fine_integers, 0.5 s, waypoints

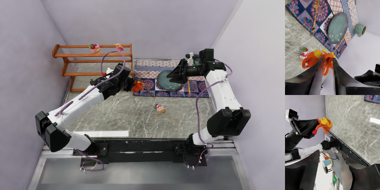R 327 -168 305, 32 83 -45, -1 -47 -88, 41. L 323 44 261, 72 -22 -65, 54 -41 74, 20. Camera -122 8 859, 52 -2 -86, -2 -100 2
32685,-16783,30464,-20441,2088,-3355,4123,32324,4414,26128,20925,11949,7573,1953

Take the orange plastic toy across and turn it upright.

32982,-15939,30728,-20605,-2769,-7794,4054,33839,1175,29630,18544,14734,5548,28
